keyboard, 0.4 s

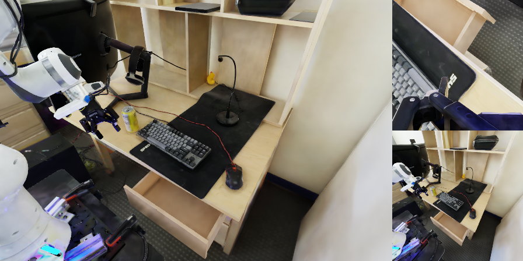R -344 513 595, 44 87 -22, -89 45 -1, 88. Camera 631, 0 63 77, 100 -1 0

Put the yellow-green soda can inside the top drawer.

> a3 r28 w45 i7 e12 j7 x1
